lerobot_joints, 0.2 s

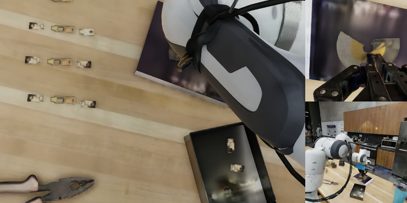R joints -19 16 13 -114 -5 130 5, 601 -73 34, 0 -1 -100, 16 99 -1, 11. Camera 297 206 695, 27 -27 -92, -7 -96 26
{"j1.pos": -19.2, "j2.pos": 15.7, "j3.pos": 13.2, "j4.pos": -113.7, "j5.pos": -4.6, "j6.pos": 130.3, "j7.pos": 5.5, "grip.pos": 13}

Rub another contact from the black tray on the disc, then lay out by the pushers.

{"j1.pos": -20.9, "j2.pos": 15.6, "j3.pos": 15.8, "j4.pos": -114.8, "j5.pos": -4.7, "j6.pos": 130.9, "j7.pos": -15.3, "grip.pos": 0}
